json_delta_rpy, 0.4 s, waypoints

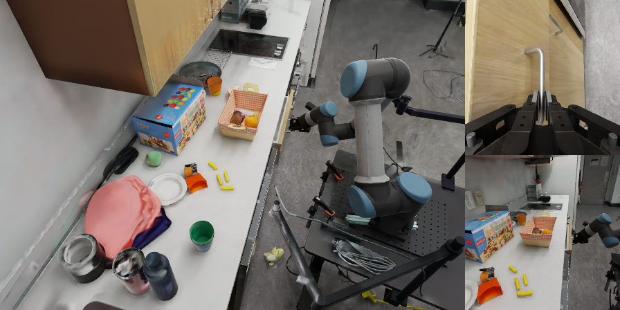R 585 -284 90, 59 -13 -80, -79 -29 -54, 8. Camera 141 890 1188, 39 -55 -73, -81 -58 0

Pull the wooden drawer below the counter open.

{"arm": {"position": {"x": -18.5, "y": -6.5, "z": 0.2}, "rotation": {"roll": -0.6, "pitch": 2.0, "yaw": 0.0}, "grip": 0.00}}
